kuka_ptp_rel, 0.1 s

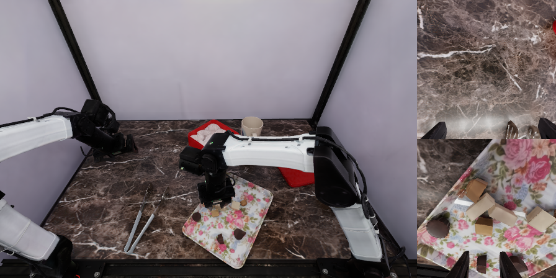R joints 68 126 106 -72 0 53, 176 -18 72, -1 -1 -100, 21 -98 1, 33. L joints -9 86 64 -41 8 -21, 352 319 133, 41 -22 -89, 11 -95 28, 95. Camera -171 -3 652, 76 1 -65, 0 -100 -1

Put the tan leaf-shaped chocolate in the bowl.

R: PTP_REL {A1 0.11, A2 0.09, A3 -1.47, A4 2.08, A5 0.04, A6 0.20}
R: GRIP(36.8)
